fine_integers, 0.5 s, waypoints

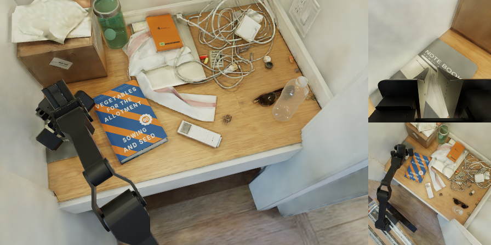R 566 319 24, 44 50 -75, 75 -66 0, 17. Camera 148 7 775, 42 -7 -91, -17 -99 0
56601,31907,2415,-24462,-11115,-9304,1717

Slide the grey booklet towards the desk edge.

56583,31796,1478,-24380,-11211,-9332,1836
